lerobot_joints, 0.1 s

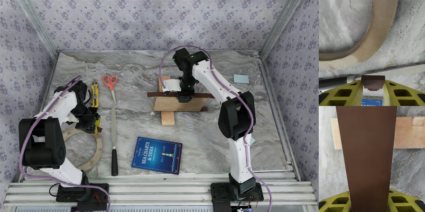R joints 25 123 113 -76 -7 -66, 377 -97 126, 0 13 -99, 100 5 0, 22. L joints 0 94 62 -63 13 -76, 256 274 75, -9 -22 -97, 98 -20 -5, 20. Camera -144 3 971, 49 0 -87, 0 -100 0
{"right_j1.pos": 25.4, "right_j2.pos": 122.8, "right_j3.pos": 112.9, "right_j4.pos": -76.3, "right_j5.pos": -7.1, "right_j6.pos": -66.4, "right_grip.pos": 24, "left_j1.pos": 0.3, "left_j2.pos": 94.2, "left_j3.pos": 61.5, "left_j4.pos": -62.6, "left_j5.pos": 13.2, "left_j6.pos": -76.4, "left_grip.pos": 21}

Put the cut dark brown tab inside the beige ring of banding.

{"right_j1.pos": 25.4, "right_j2.pos": 123.5, "right_j3.pos": 113.4, "right_j4.pos": -77.1, "right_j5.pos": -6.9, "right_j6.pos": -66.9, "right_grip.pos": 0, "left_j1.pos": 6.9, "left_j2.pos": 87.8, "left_j3.pos": 59.2, "left_j4.pos": -66.0, "left_j5.pos": 12.2, "left_j6.pos": -66.0, "left_grip.pos": 0}
